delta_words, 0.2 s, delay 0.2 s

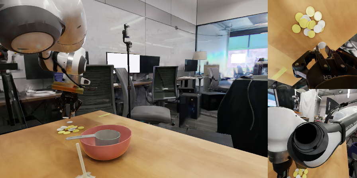R -344 237 780, -22 98 -1, -97 -22 -12, 27. Camera 285, 0 14 99, 100 2 0

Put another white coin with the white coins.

R left 9 down 18 away 4 tipnear 4 cw 17 close 10
